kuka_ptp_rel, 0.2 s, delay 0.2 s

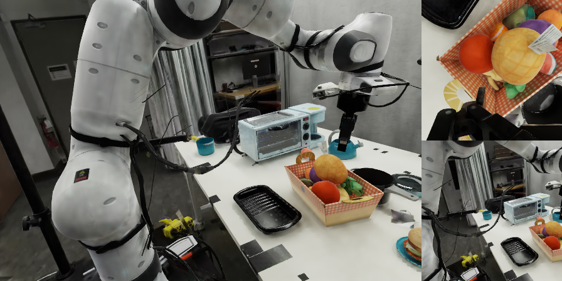R joints -6 24 -1 -94 8 113 52, 645 -49 223, -8 14 -99, 88 47 -1, 87. Camera 35 -414 521, 41 85 -33, 86 -48 -17

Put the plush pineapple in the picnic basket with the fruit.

END
